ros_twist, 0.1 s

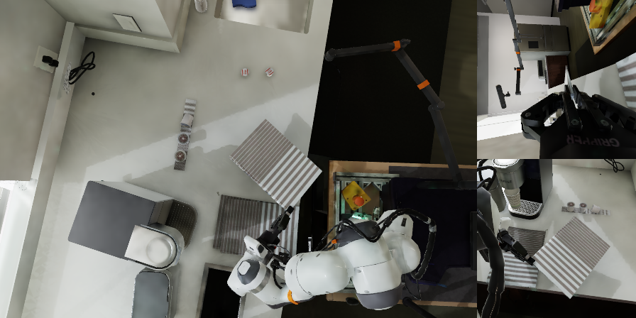R 314 -105 142, -57 -80 -20, 16 13 -98, 13. Camera 508 -186 1429, 0 -8 -100, -100 -4 0

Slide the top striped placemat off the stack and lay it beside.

twist: {linear: {x: 0.089, y: -0.202, z: -0.007}, angular: {x: 0.02, y: -0.03, z: -0.81}}
gripper: {position: 0.000}
